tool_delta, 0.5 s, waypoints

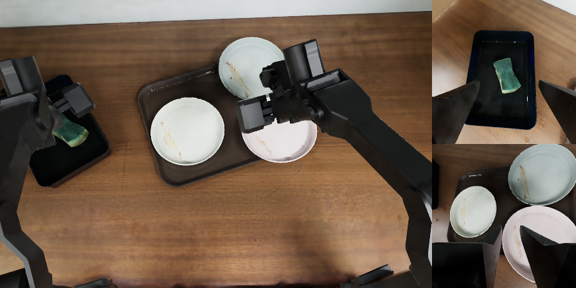R 86 646 327, -40 83 38, 89 25 38, 25. L -374 648 310, -36 83 42, 80 4 60, 86. Camera 791, -2 93 36, 100 2 0

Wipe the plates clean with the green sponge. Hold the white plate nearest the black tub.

R500465594506495498501 L499485539510494491500
